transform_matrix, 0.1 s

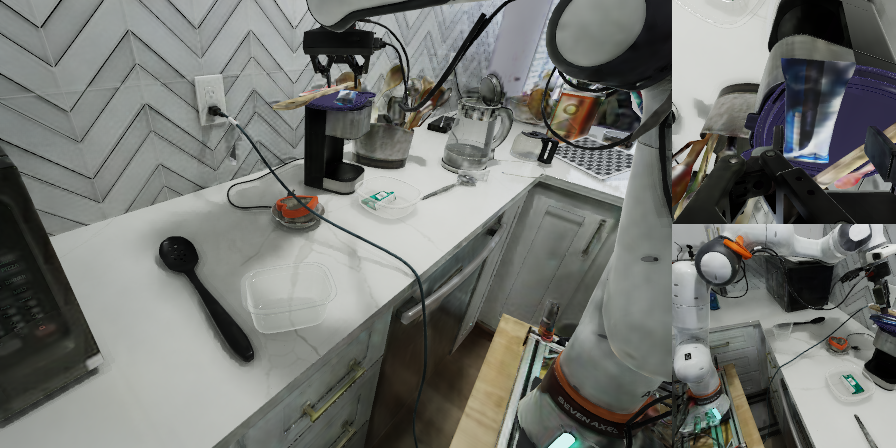R 668 -231 309, 16 -45 -88, 89 46 -7, 62. Camera 159 515 477, 47 -70 -54, -81 -59 6
matrix: -0.436 0.885 0.162 0.668 0.764 0.460 -0.452 -0.231 -0.475 -0.073 -0.877 0.309; gripper: 0.062

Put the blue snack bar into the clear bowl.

matrix: -0.448 0.874 0.187 0.664 0.737 0.480 -0.477 -0.242 -0.507 -0.076 -0.859 0.282
